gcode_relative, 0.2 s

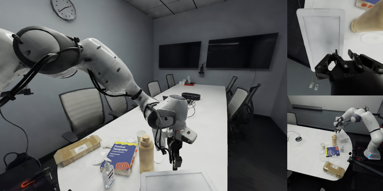R 555 -407 176, -1 0 -100, 82 58 -1, 49. Camera 99 -537 662, 81 52 -28, 54 -84 -2

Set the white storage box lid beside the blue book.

G91 G1 X-0.4 Y0.2 Z0.5 A0.0 B0.0 C0.0 S49.5
